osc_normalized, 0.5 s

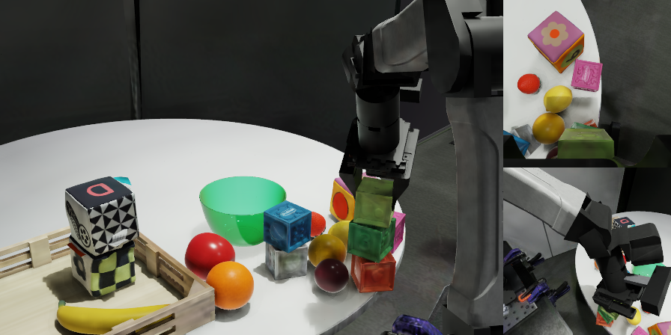R 237 -335 142, 7 -47 -88, -99 -17 1, 47. Camera -28 484 570, 46 -79 -41, -86 -50 0

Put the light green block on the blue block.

[0.322, 0.101, 0.028, -0.040, 0.033, 0.811, -0.09]
